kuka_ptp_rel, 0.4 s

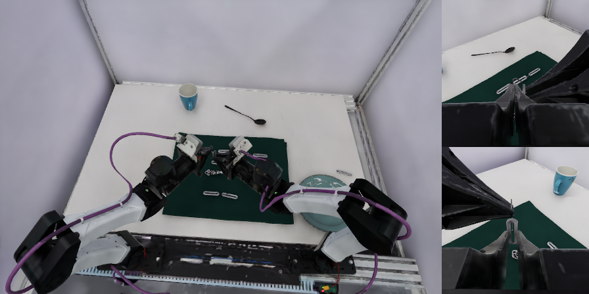R joints 50 87 34 51 1 -1, 282 37 191, 65 76 -3, 76 -65 1, 12. L joints -40 64 25 38 -1 1, 289 64 221, 77 -64 -2, -64 -77 0, 1. Camera -162 28 930, 55 0 -84, 1 -100 1

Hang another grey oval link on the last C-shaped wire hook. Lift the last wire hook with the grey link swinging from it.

R: PTP_REL {A1 0.00, A2 0.16, A3 0.05, A4 0.02, A5 0.00, A6 0.00}
R: GRIP(5.2)
L: PTP_REL {A1 -0.33, A2 0.11, A3 -0.11, A4 0.44, A5 -0.62, A6 0.02}
L: GRIP(0.0)
